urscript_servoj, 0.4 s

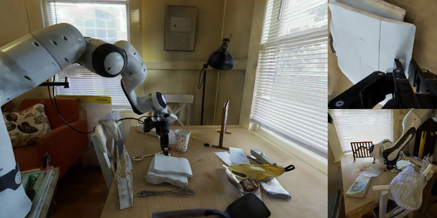R joints 17 56 16 -79 -45 95 64, 574 162 28, -15 -69 -71, 15 69 -71, 14. Camera 263 -510 438, 39 89 -23, 92 -40 2
servoj([0.2973, 0.9801, 0.2770, -1.3871, -0.7812, 1.6532, 1.1086])
rq_move(216)

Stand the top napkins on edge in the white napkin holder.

servoj([0.2948, 0.9773, 0.2790, -1.3902, -0.7813, 1.6581, 1.1041])
rq_move(254)
